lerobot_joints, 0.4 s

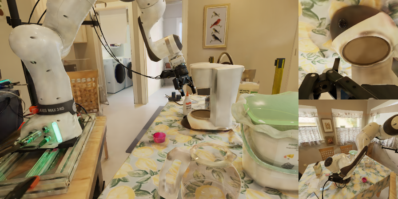R joints 0 39 35 -103 -60 116 132, 589 226 151, 21 -44 -87, 89 45 -2, 84. Camera 260 -633 383, 12 96 -27, 99 -14 -4
{"j1.pos": -0.4, "j2.pos": 38.9, "j3.pos": 35.1, "j4.pos": -103.4, "j5.pos": -60.3, "j6.pos": 115.8, "j7.pos": 131.7, "grip.pos": 96}

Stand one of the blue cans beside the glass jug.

{"j1.pos": 5.6, "j2.pos": 48.6, "j3.pos": 33.8, "j4.pos": -85.6, "j5.pos": -59.1, "j6.pos": 109.2, "j7.pos": 126.2, "grip.pos": 95}
